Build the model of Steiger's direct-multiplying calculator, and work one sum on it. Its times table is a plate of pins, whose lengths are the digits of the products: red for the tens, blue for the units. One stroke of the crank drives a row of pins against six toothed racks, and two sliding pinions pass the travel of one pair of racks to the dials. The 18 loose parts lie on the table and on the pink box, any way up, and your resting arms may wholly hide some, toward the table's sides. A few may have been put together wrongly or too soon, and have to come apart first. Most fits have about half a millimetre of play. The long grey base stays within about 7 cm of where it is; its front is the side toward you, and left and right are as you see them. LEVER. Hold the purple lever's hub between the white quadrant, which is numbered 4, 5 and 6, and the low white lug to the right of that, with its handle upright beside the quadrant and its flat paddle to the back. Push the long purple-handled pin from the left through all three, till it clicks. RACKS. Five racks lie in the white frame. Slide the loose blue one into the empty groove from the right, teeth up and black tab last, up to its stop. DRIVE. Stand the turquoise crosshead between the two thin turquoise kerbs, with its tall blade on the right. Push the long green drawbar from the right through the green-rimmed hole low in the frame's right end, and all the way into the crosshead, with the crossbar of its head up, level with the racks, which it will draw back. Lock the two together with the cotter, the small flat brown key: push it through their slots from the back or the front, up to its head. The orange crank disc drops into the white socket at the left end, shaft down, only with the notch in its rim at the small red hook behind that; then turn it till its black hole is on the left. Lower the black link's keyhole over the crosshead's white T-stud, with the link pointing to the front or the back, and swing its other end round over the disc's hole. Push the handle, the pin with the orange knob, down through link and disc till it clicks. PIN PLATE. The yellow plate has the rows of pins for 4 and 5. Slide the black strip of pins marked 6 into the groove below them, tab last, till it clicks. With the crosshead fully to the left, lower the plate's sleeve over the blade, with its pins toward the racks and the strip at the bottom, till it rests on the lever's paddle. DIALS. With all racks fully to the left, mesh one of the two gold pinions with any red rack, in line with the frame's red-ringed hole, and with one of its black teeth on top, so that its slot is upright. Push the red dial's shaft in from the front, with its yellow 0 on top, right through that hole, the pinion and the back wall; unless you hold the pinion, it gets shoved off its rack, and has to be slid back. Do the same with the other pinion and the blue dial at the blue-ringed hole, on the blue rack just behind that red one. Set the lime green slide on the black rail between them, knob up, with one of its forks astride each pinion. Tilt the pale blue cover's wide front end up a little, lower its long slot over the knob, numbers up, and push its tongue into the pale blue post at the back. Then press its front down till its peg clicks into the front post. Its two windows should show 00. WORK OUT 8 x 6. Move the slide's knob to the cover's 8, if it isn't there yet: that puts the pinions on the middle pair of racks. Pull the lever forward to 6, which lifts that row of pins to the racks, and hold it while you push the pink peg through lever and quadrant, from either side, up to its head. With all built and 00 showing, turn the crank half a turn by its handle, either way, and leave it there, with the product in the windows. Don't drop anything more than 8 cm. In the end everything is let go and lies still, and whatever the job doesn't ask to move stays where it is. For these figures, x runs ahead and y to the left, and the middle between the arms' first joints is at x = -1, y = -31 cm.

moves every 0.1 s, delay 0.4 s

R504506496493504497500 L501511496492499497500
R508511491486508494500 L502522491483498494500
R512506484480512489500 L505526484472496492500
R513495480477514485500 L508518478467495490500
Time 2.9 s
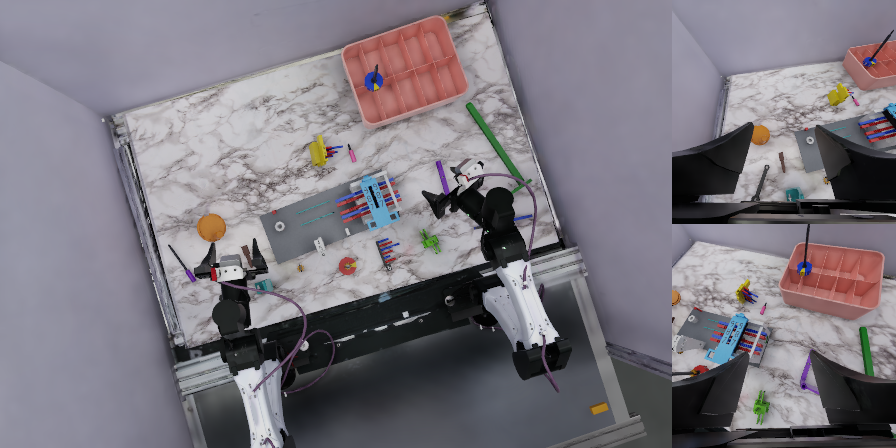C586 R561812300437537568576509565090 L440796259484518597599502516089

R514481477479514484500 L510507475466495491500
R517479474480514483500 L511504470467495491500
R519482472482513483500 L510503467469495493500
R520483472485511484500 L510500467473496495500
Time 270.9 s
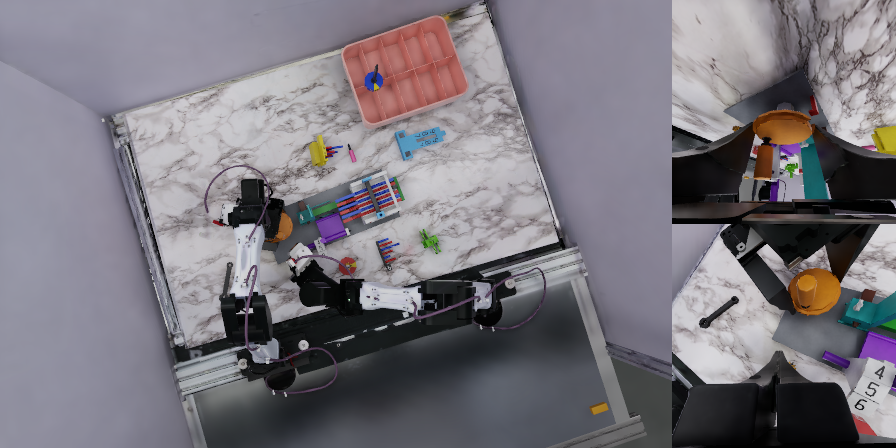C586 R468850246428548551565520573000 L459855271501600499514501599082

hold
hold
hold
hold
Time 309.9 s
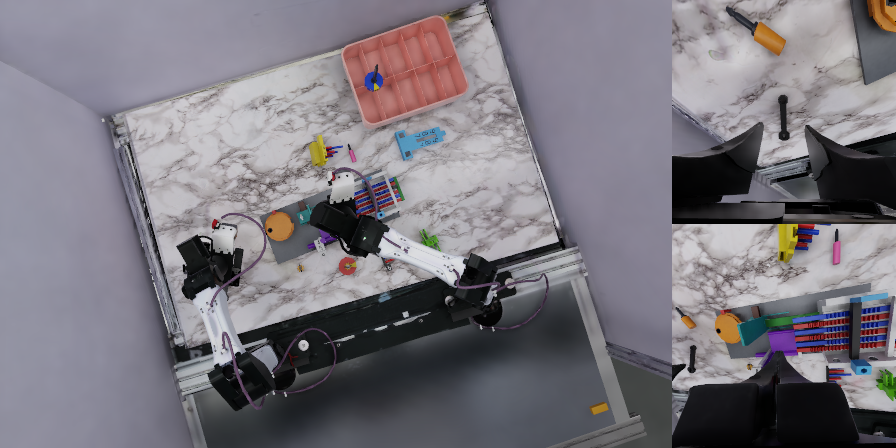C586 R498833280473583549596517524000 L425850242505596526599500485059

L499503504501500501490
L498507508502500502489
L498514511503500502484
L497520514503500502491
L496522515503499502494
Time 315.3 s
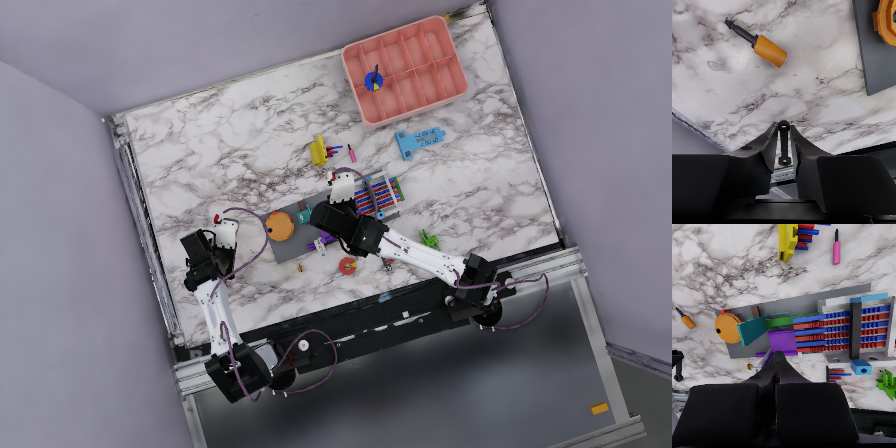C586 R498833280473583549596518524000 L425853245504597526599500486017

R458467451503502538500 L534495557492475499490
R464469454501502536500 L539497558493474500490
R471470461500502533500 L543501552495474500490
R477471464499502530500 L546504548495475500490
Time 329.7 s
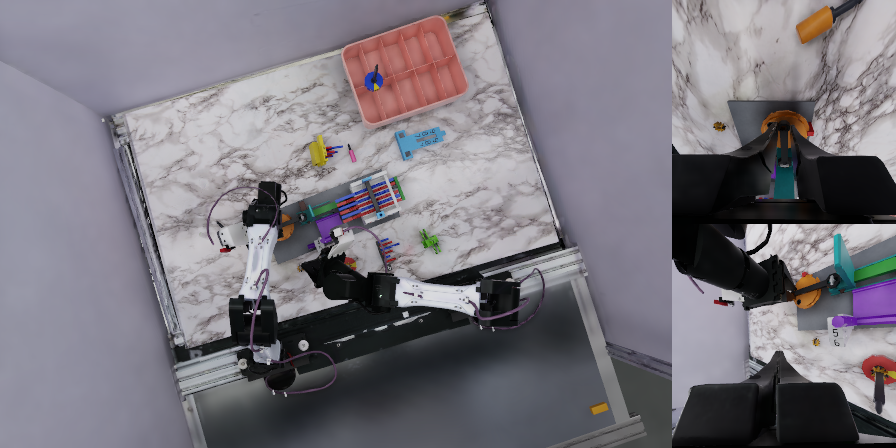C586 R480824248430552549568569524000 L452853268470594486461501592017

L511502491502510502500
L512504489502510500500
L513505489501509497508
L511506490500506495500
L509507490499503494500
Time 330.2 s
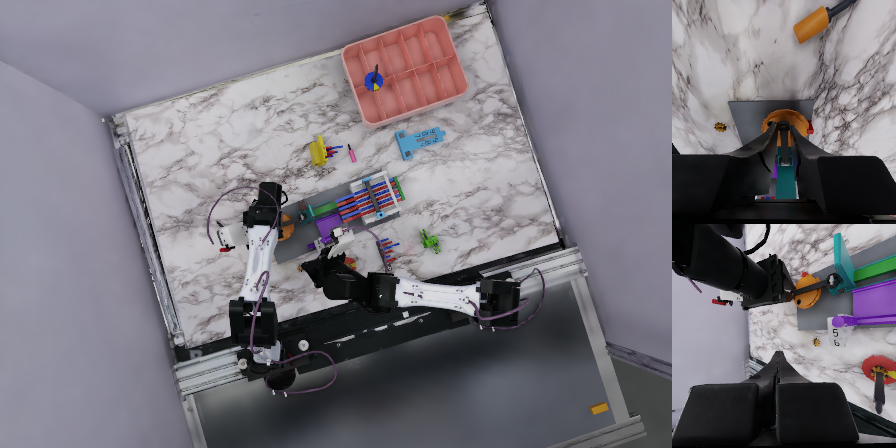C586 R480824248430552549568569524000 L452853268468594488464500593017

L508507491498502495500
L508507492498501495500
L508507493498501495500
L508507493498501495500
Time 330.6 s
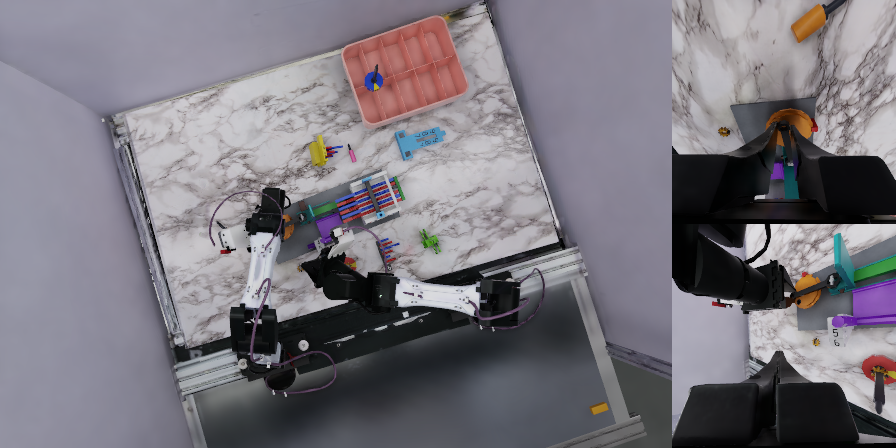C586 R480824248430552549568569524000 L453853266466594493470496595018

L508507493498501495500
L508507493499500495500
L507507494499500496500
L505506497499500497500
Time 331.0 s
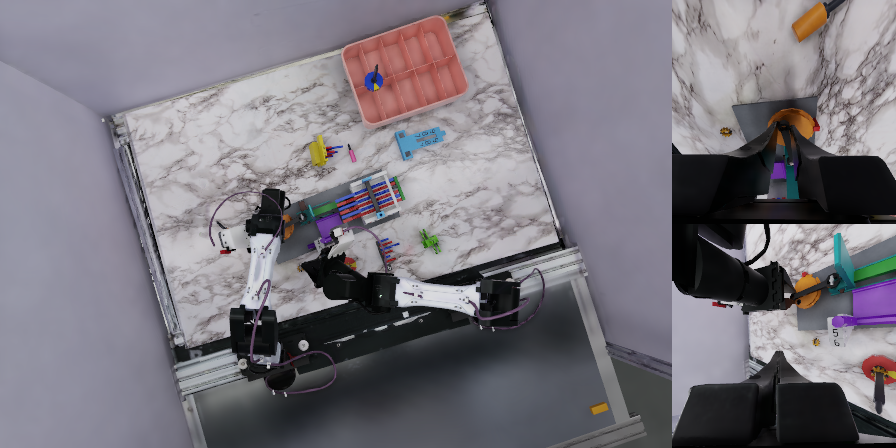C586 R480824248430552549568569524000 L453853266467594493471497596018

L503505501
L502504503
L501504503
L500504503
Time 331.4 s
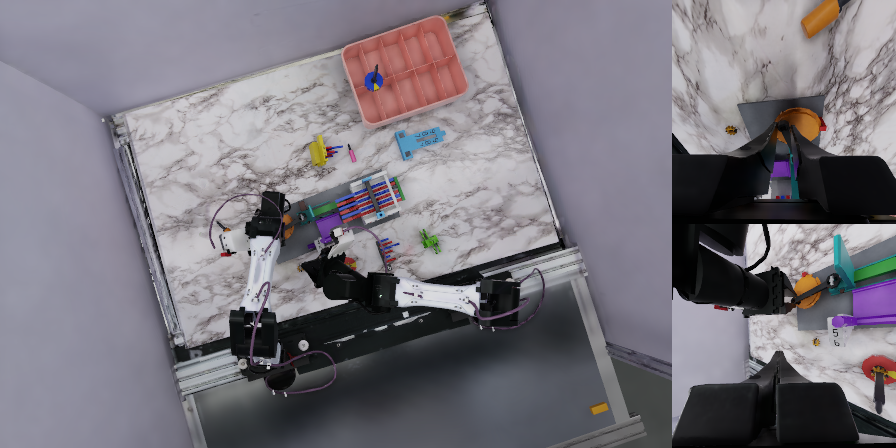C586 R480824248430552549568569524000 L454853264469595492471499596018

L500503503
L500503503
L500503503
L500503503
L500503503
L500503503
L499502502
hold
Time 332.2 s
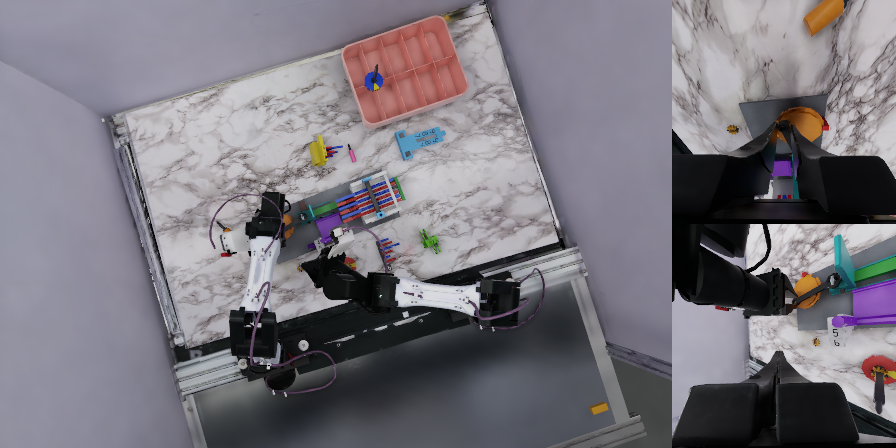C586 R480824248430552549568569524000 L455853264471595491471500596018

hold
hold
hold
L499500500500500500514
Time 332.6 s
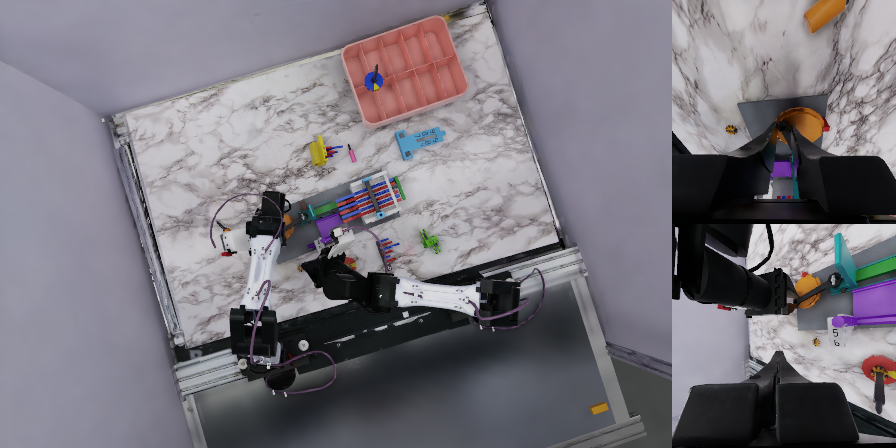C586 R480824248430552549568569524000 L455854264471595491471500596018

L498500499500499500509
L498500499500499500506
L498500498
L498496498
L498492498
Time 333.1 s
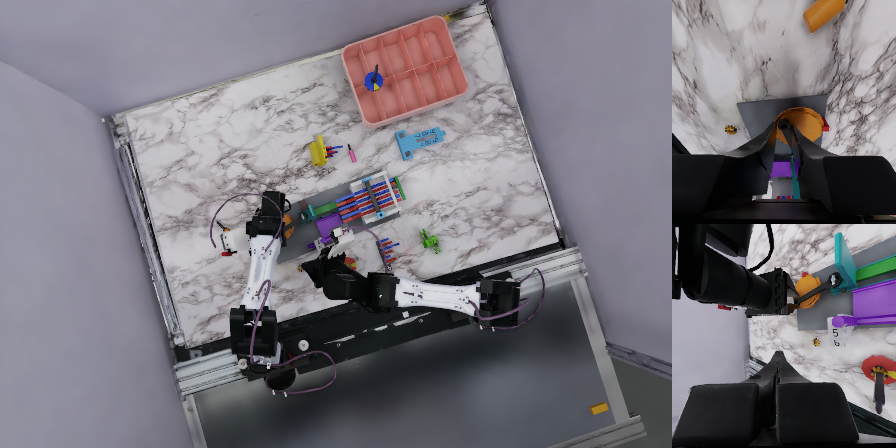C586 R480824248430552549568569524000 L455854264471595492471500596029

L498485498
L498477498
L498474499
L498471501
L498476500
L498480499
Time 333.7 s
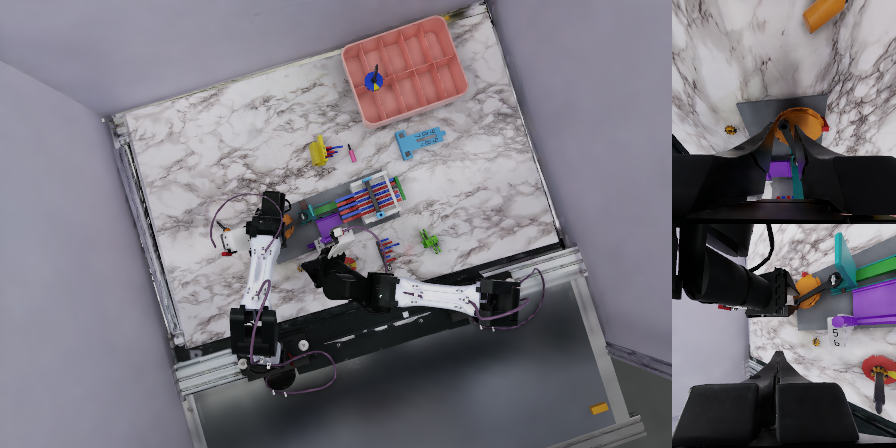C586 R480824248430552549568569524000 L455854264471595491471500596027

L498483499
L498483501
L499483502
L499483502
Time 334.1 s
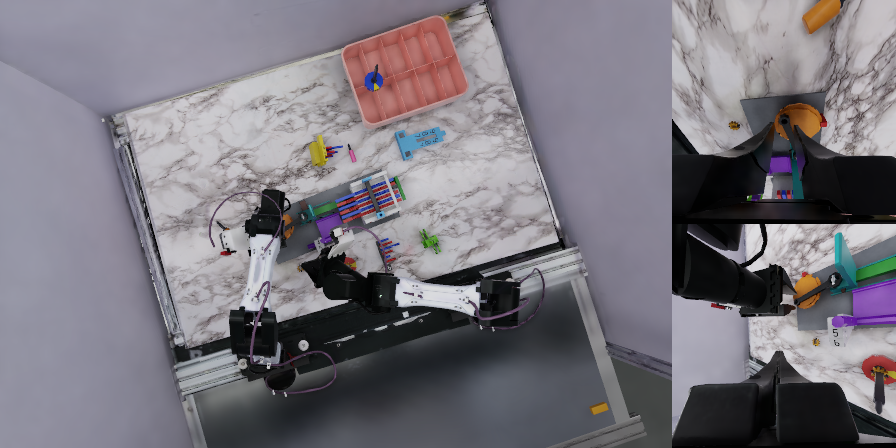C586 R480824248430552549568569524000 L455851264471595490471502596027

L499484502
L499488501
L499494500
hold
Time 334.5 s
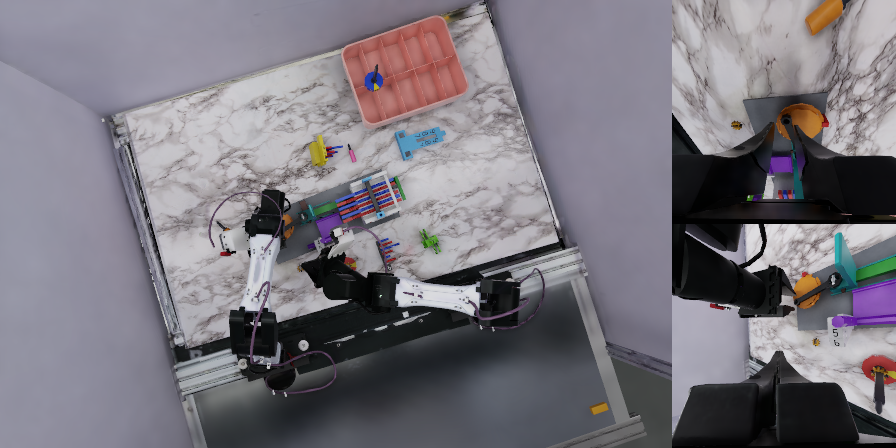C586 R480824248430552549568569524000 L455850263471595489471502596027

L500503500
L500503500
L500503501
L500503501
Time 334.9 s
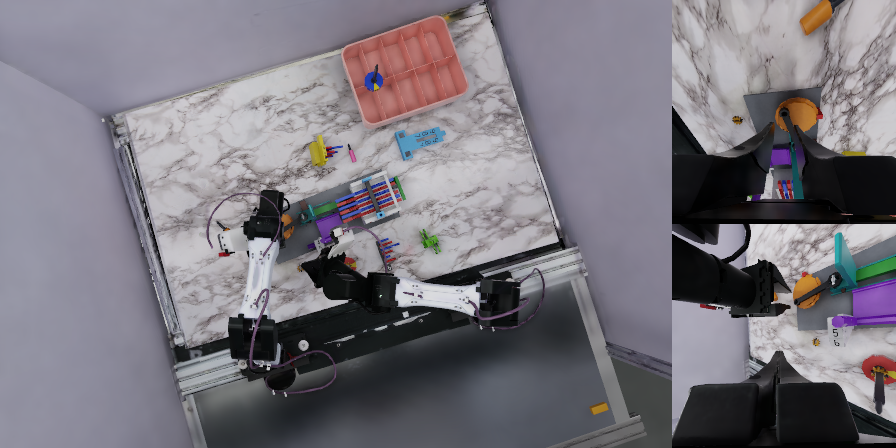C586 R480824248430552549568569524000 L455846264471595492471500596027

L500503500
L500503500
L500503500
L500503500
L500503500
R504500505501499497500 L499502507503506502500
R509501511503498495500 L497502513506512504500
R518499523505497492500 L493500520510521508513
R525496533507497491500 L487498523513528513513
R534491540508497490500 L483491526517535520529
R539486541508496490500 L480482531521540525520
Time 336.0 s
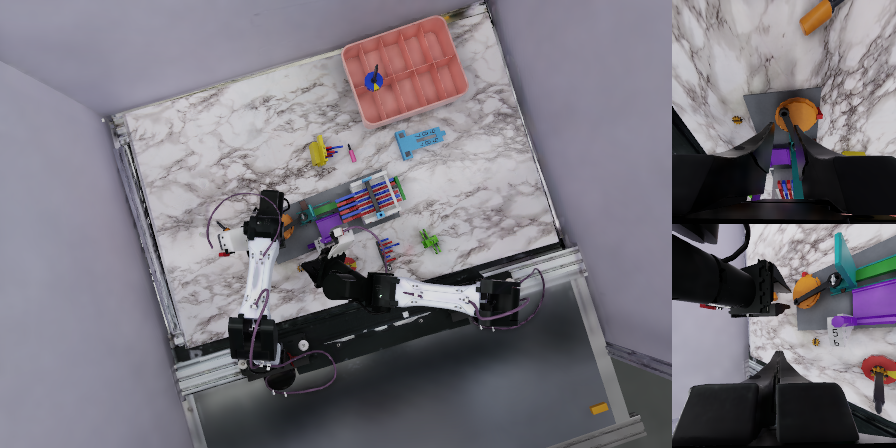C586 R480824248430553549569568524000 L455846264471595493472499596027

R539485536508496491500 L478475534523540532514
R537488532507496491500 L476472538524539536500
R534493524506496491500 L474474535524534541500
R531496520505496492500 L472475532523530544500
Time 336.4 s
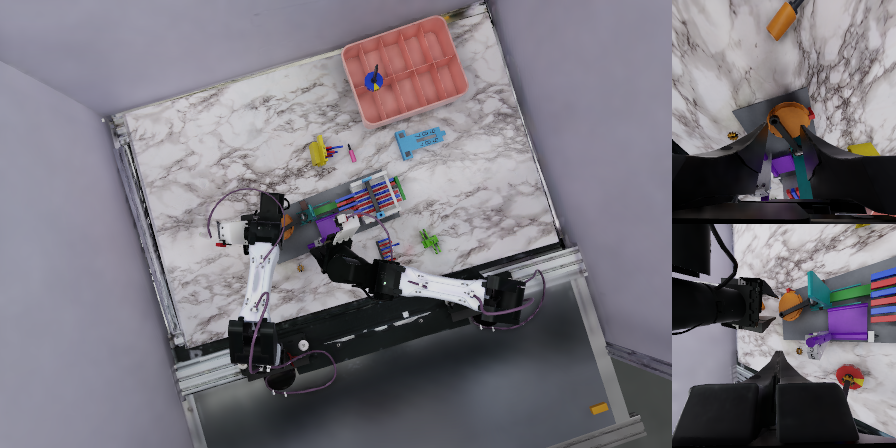C586 R486824259435556552574561527000 L452848268463593508495489599052

R527496514504496493500 L471477520522523545500
R523495512503497495500 L470476512522518546500
R517494508502498497500 L471478496521511543500
R514495506 L472478484519506540500
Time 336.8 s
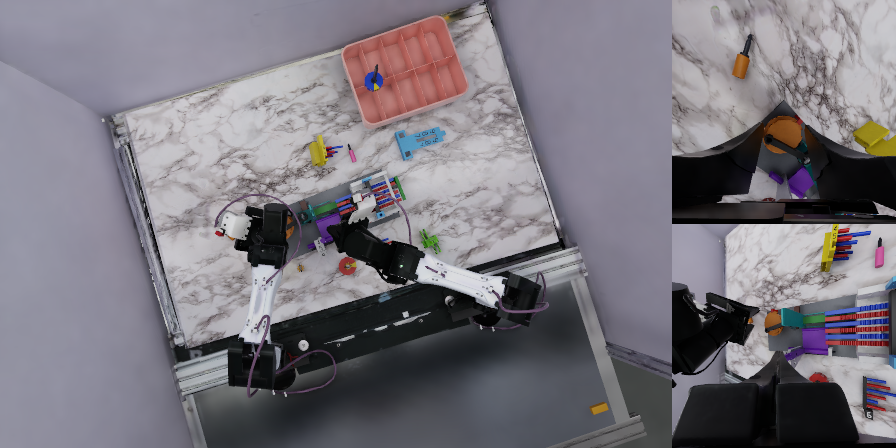C586 R496820272440556556579554531000 L447846273449576540535477591059

R510496502 L478483475517501532500
R507497499 L483487471515498525500
R505497498 L492494476513498516500
R504497498 L499501481511499509500
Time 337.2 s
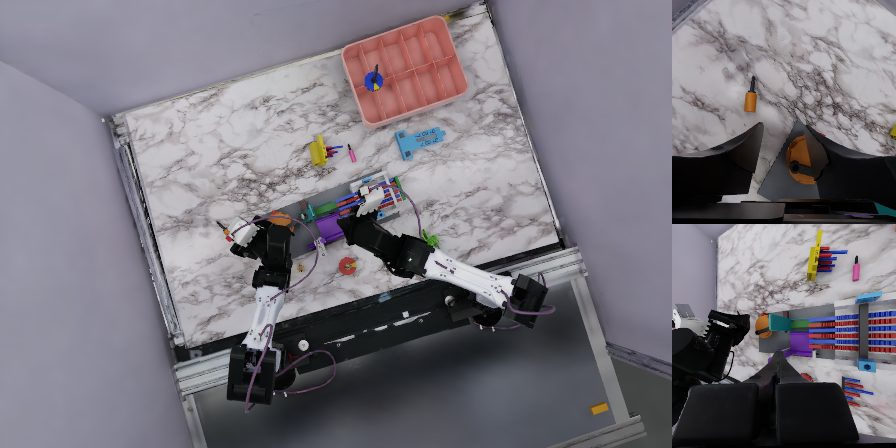C586 R502819276442558557581549533000 L439850268434546559563490577059

R504496498 L498505492508500505500
R504496498 L494507498506500503500
R503496499 L489502502505499502500
R502497500 L489499504504498502500
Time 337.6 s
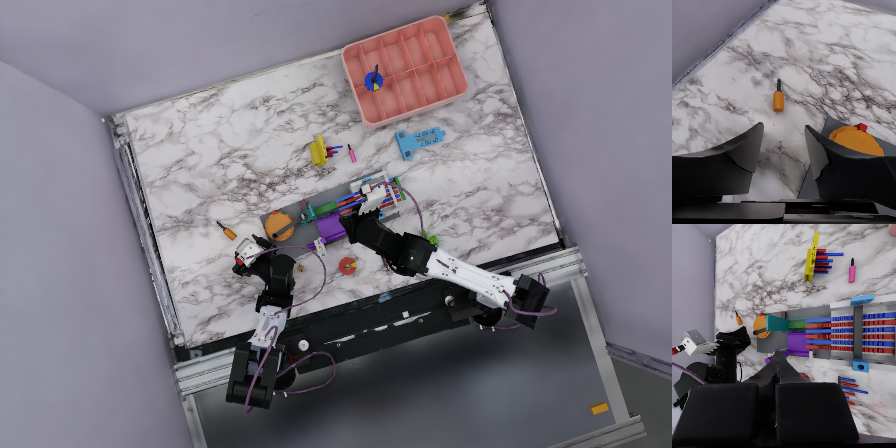C586 R503819277442558557581548533000 L436853258428531562565499576059

L491495504504499501500
L496495503503500501500
L498494503503501501500
L499494503503500501500
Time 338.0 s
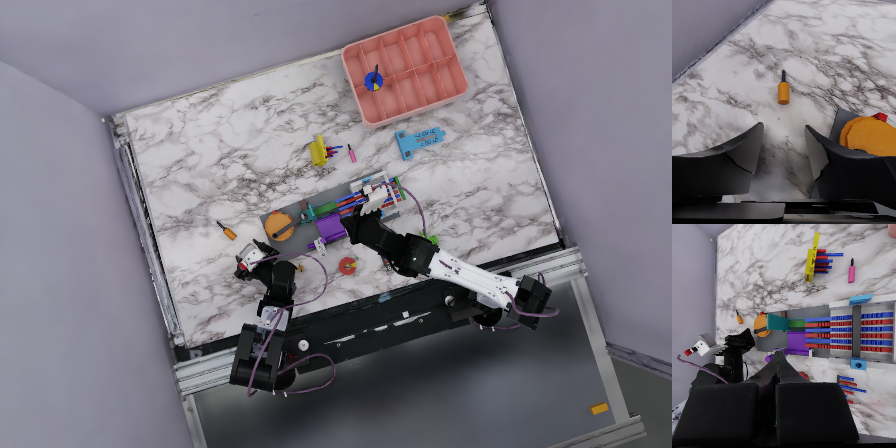C586 R504818276441558556580549534000 L435858256428529563566501575059

L499494503503500501500
L498495503503500501500
L498495502503500501500
L498497501
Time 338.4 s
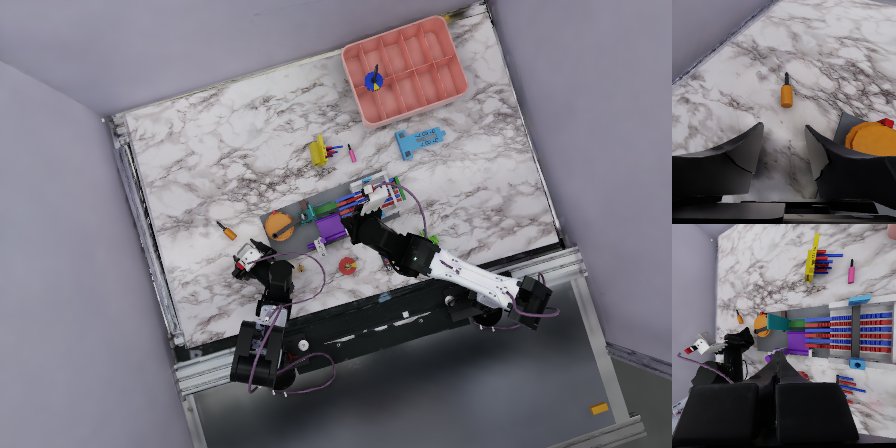C586 R504818276441558556580549534000 L433858256427528562565501576059

hold
hold
L500502498
L500502498
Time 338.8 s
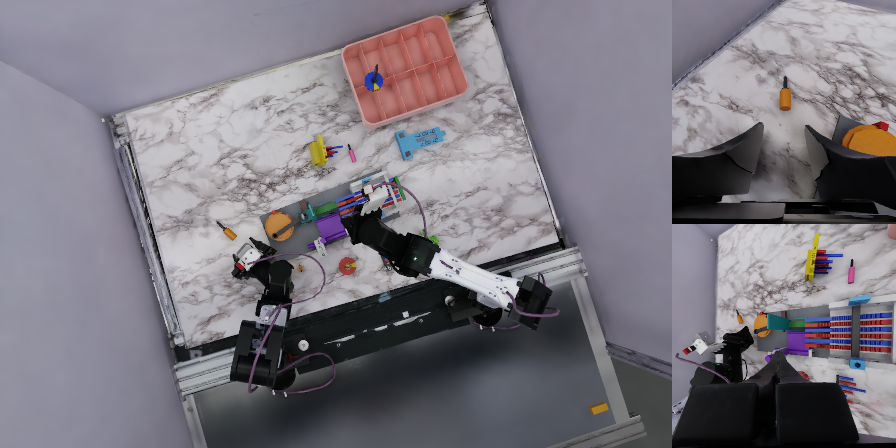C586 R504818276441558556580549534000 L433857257427526563565499576059

hold
hold
L498501504500501499491
L496500509501502499491
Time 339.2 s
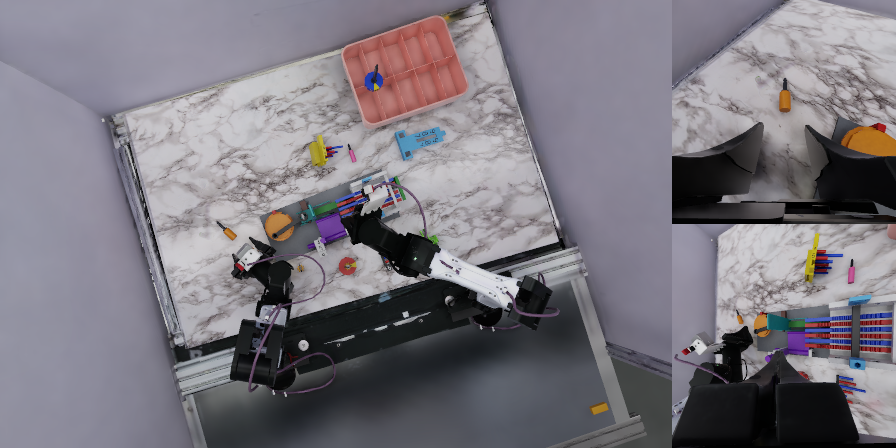C586 R504818276441558556580549534000 L433857257427526563565499576059

L491501515501502499486
L489501521502503499492
L487500526503503499495
L487497531505503500500
L489494530506503500500
L490494527505503500500
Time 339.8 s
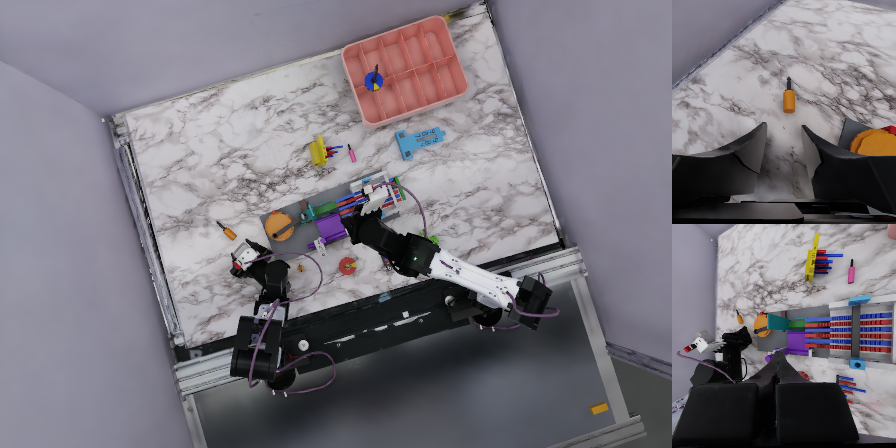C586 R504818276441558556580549534000 L430859257426528562565501576046

L493495520504502500500
L494496517503501500500
L497496514
L499496512
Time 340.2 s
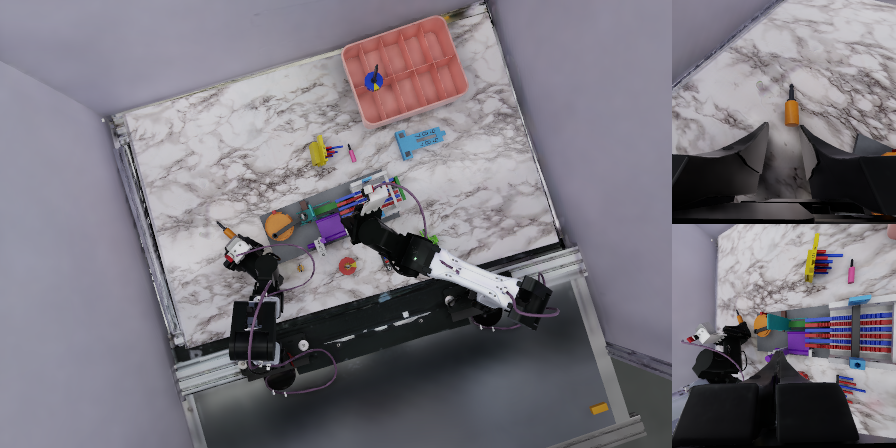C586 R504818276441558556580549534000 L425861261426528561564501577043

L501496510
L501496510
L501496510
L501496509
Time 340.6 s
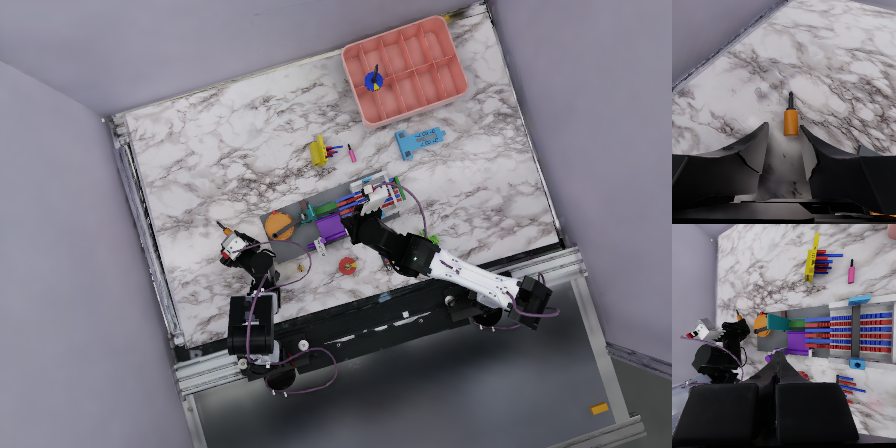C586 R504818276441558556580549534000 L423862264426527561564500577043

L501497506
L500499502
hold
hold
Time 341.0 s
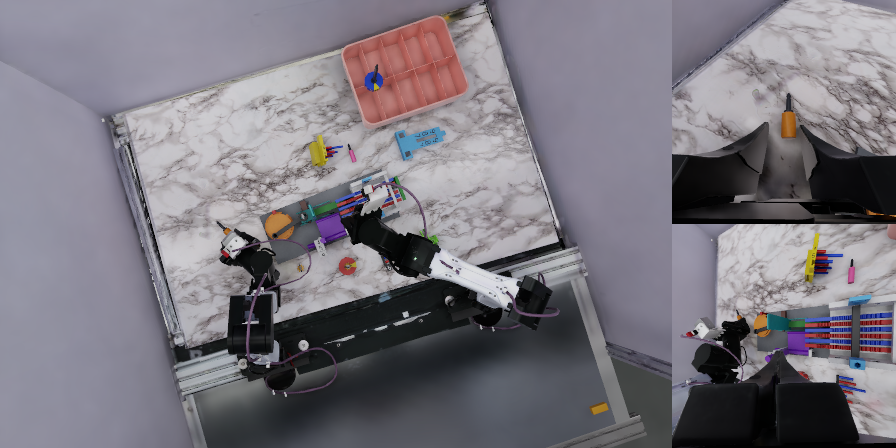C586 R504818276441558556580549534000 L423861265426526562564499576043

hold
L500500500500500500460
L500500500500500500460
L500500500500500500469
L500500500500500500481
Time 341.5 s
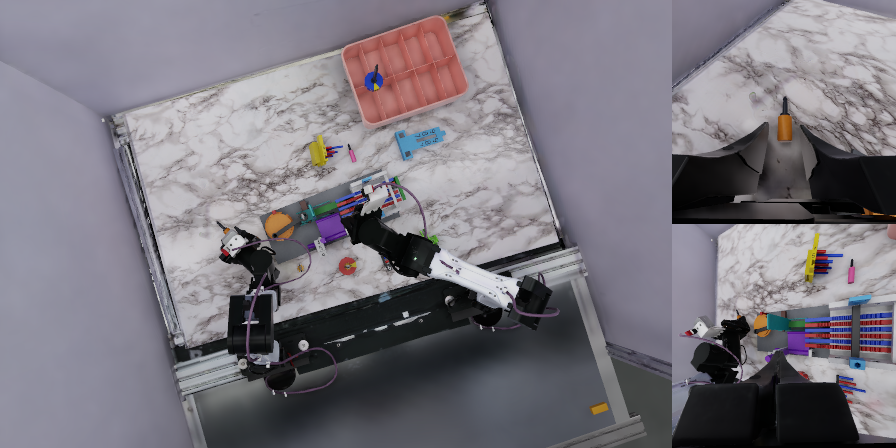C586 R504818276441558556580549534000 L423861266427526563565498576043

L500500500500500500481
L500500500500500500481
L500494500
L500489499
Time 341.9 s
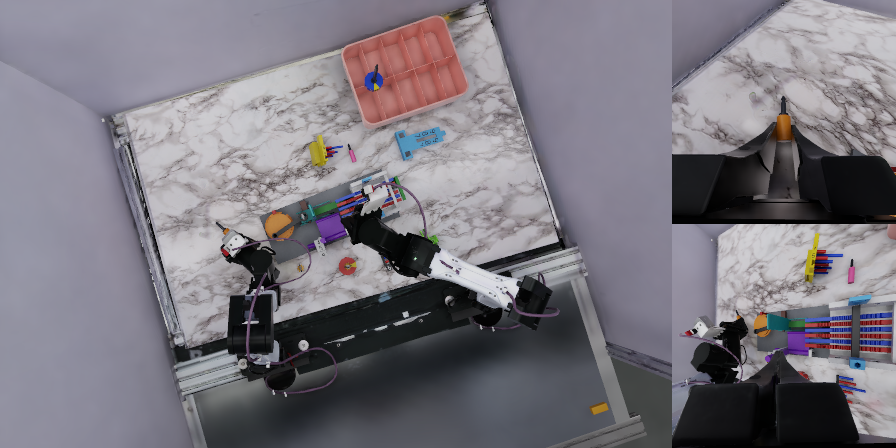C586 R504818276441558556580549534000 L423861266427526563565498576019

L500479500
L500469500
L500469500
L500476500
L500491498
L500500497496500500490
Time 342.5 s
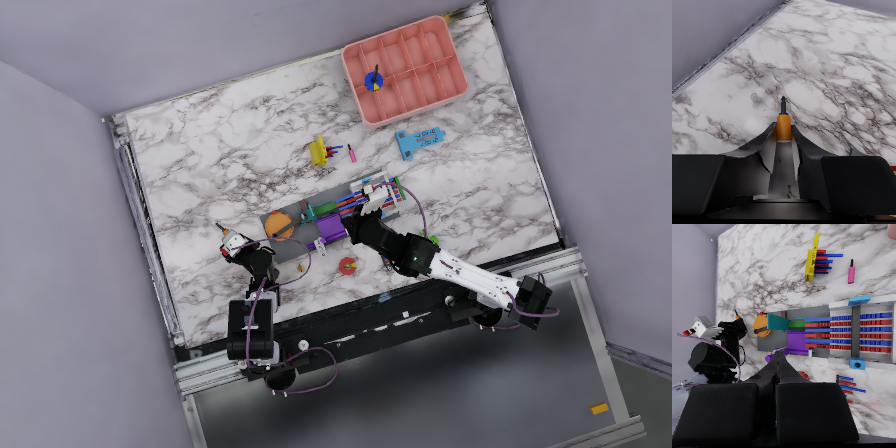C586 R504818276441558556580549534000 L423858266427526563565499576019

L500501497
L500497499
L500495501
L500494501
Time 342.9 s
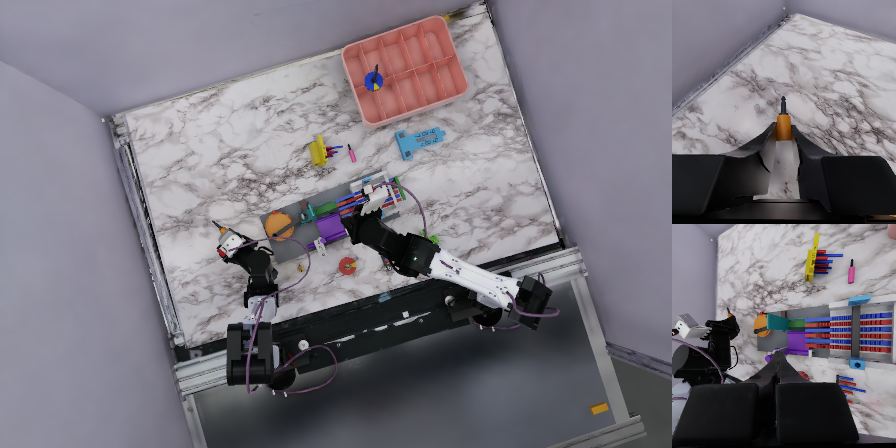C586 R504818276441558556580549534000 L423851266427525563565498576019

L500494501
L500494502
L500496501
hold
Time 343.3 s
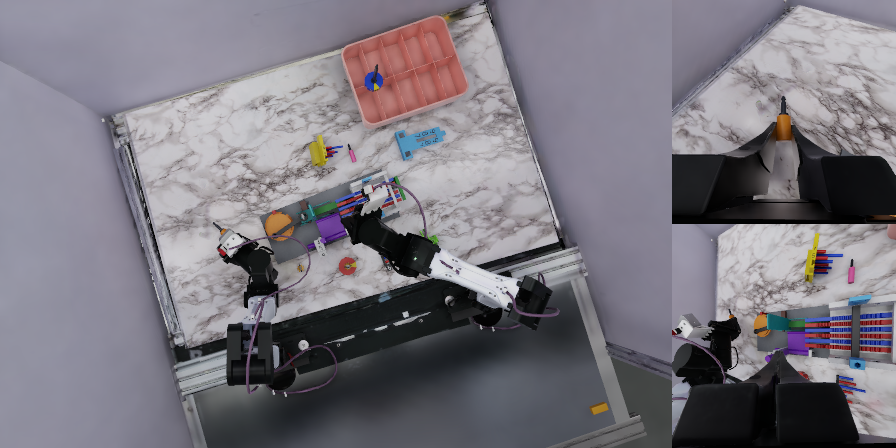C586 R504818276441558556580549534000 L423852265427527562565500576019

hold
hold
hold
R496505495498500498500 L503507505498502493490
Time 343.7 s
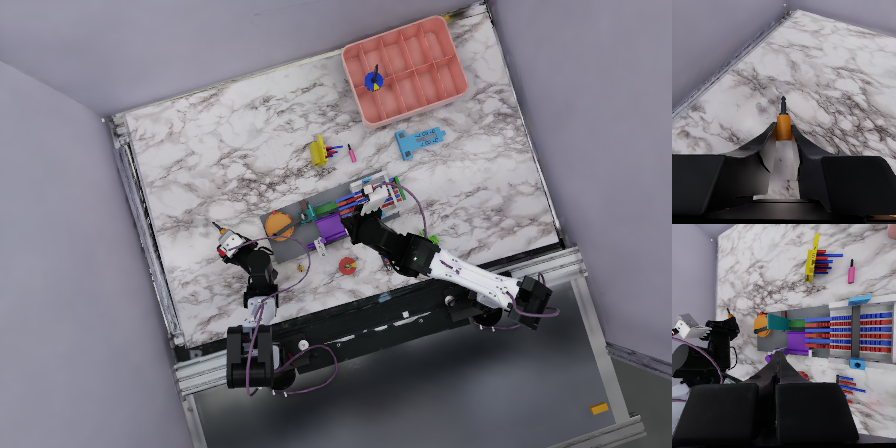C586 R504818276441558556580549534000 L423851266427526563565499576019

R492509490495501495500 L506515510496503487490
R481514482492501491500 L507514521496502475490
R471512475490501489500 L508513528497501465490
R459510466490500489500 L506499528498496455490
R457512462490501488500 L507490524499493448490
R461516460491502487500 L512482511498489445490
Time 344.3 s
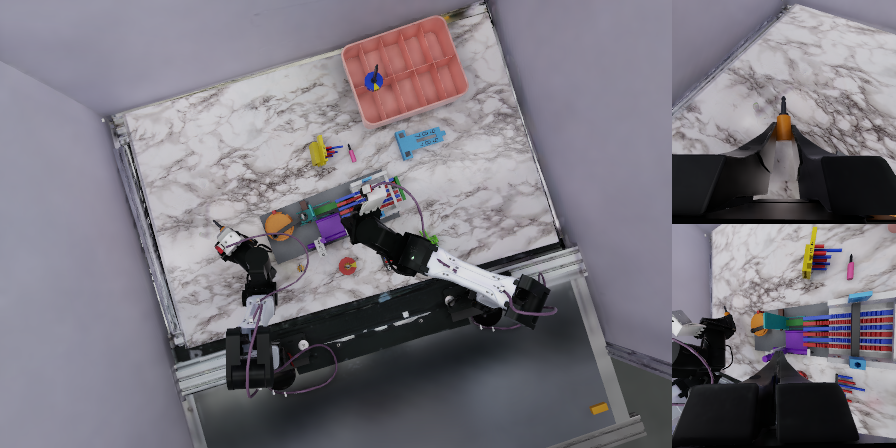C586 R504822276443562555582546533000 L423851268429531563566497575019

R465518460492502486500 L517479500497487443490
R472517463494502488500 L527482485493485443490
R476515466496502490500 L533484476491484443490
R482515473498502493500 L542490469487483445490
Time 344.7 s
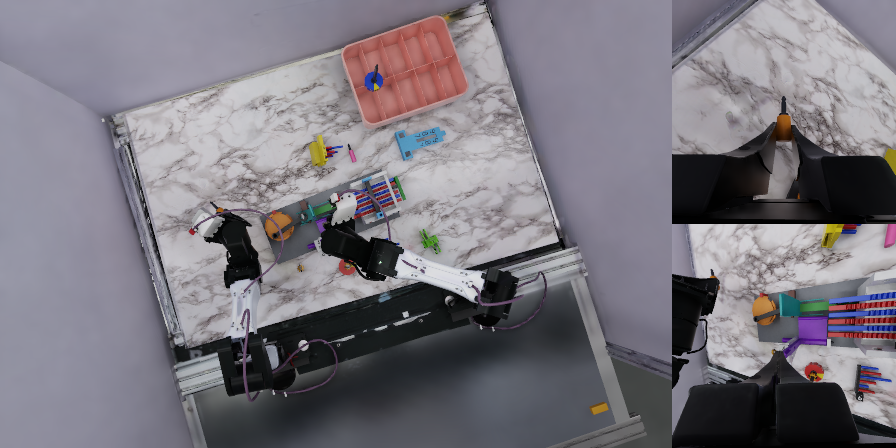C586 R489827266449573546586540531000 L420844281442551563557470577019

R485515478500501496500 L549494466484482446490
R491514487 L557503464480482449490
R494513493 L561509464477483452490
R496509498 L560518464474484457490
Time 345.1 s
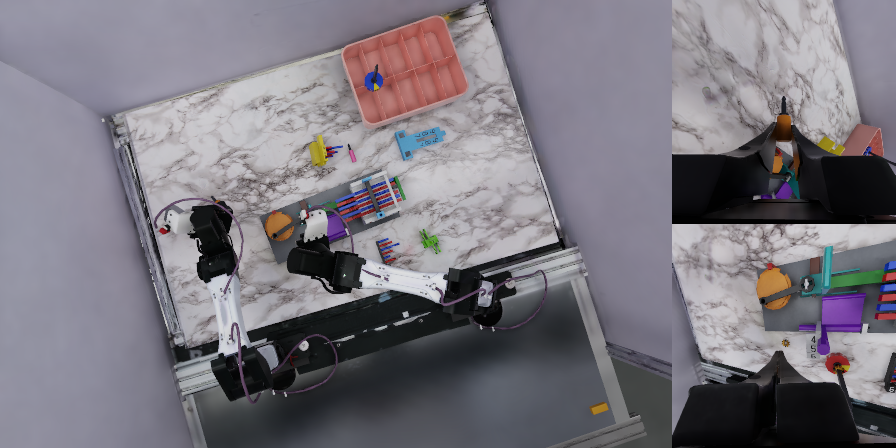C586 R478835254457581540590532530000 L422832282464573558525448581019

R499509499502502500500 L558523466472486461490
R501508498 L553523469472487467490
R500504498 L550519471473488471490
R499501499 L542515476477489476490
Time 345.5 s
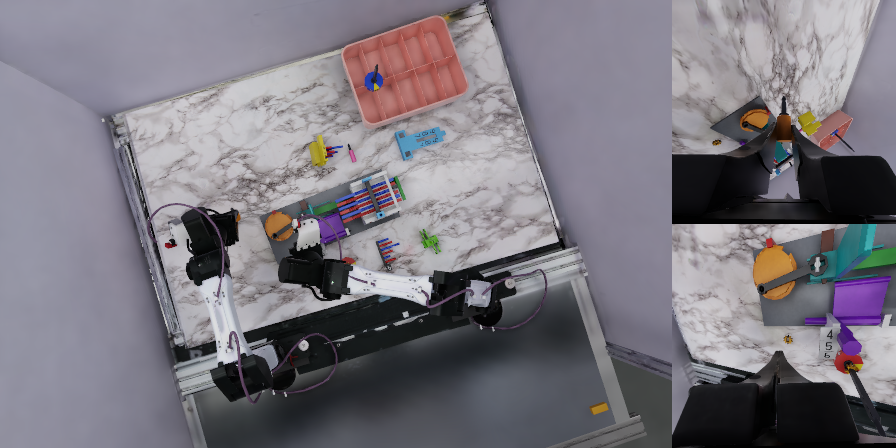C586 R475841249460583538591529530000 L434828275491589546490454588019

L536513480479490480490
L527518486484493485490
L521523490487495489490
L515524491489497492490
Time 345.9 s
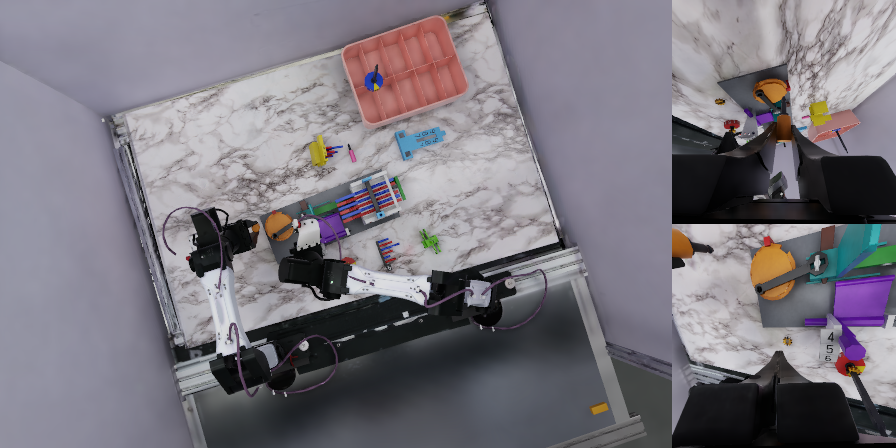C586 R475843249461584538591529530000 L446832268514595527470478593019

L513526489490499494490
L512524488490499494490
L511521489491500495490
L511518491492500495490
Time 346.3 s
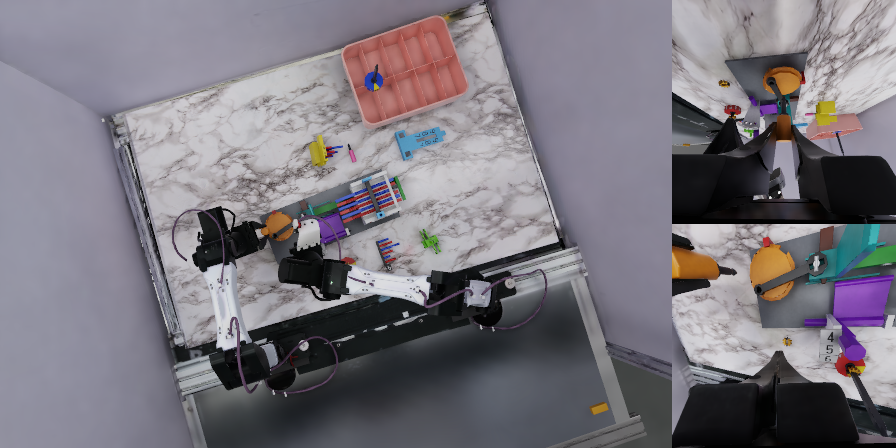C586 R475843249461583539591528530000 L451834266523595519463490592019

L510517491493500495490
L510517491493500495490
L510517491493500496490
L509514491493499496490
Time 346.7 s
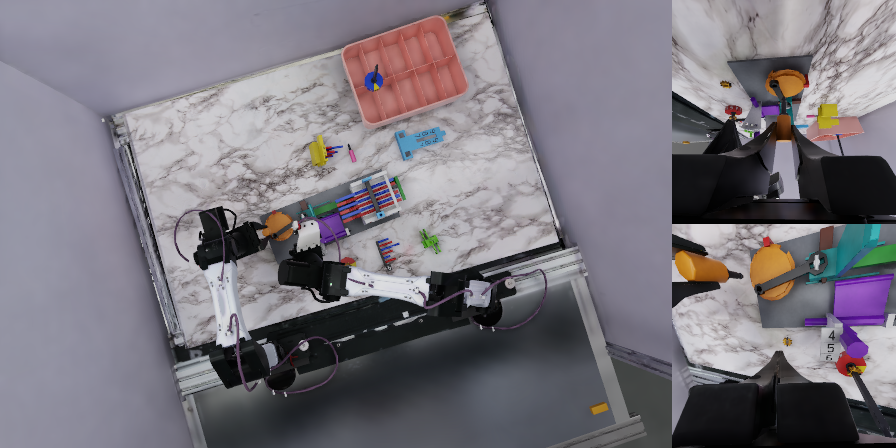C586 R475843249461583540591528529000 L452836266524596518462492592019

L507508495495499497490
L503502498
hold
hold
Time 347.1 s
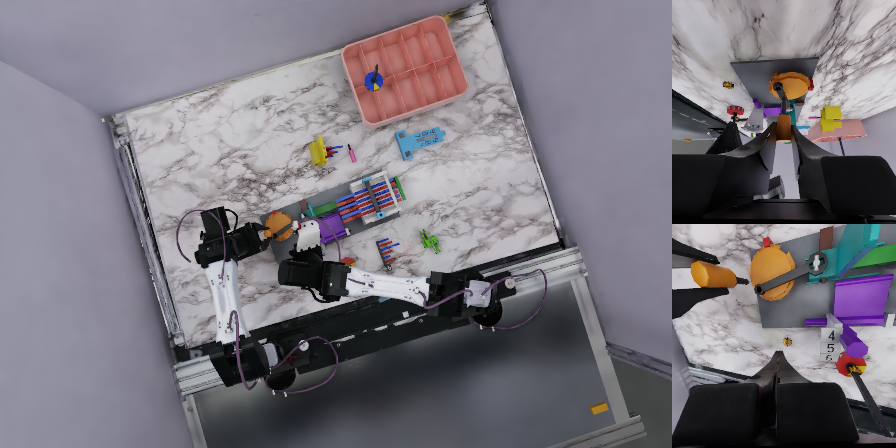C586 R475843249461583540591528529000 L454840264526596513463497593019

hold
L501503499499500502490
L501506499498500503490
L501507499498501502490
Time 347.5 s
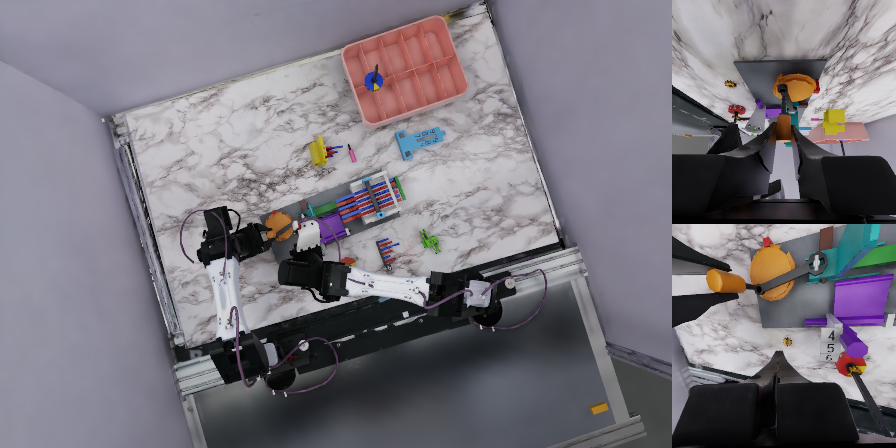C586 R475843249461583540591528529000 L454840264528595512462499592020

L499508499
L497508498
L497507498
L497507499
L496507500
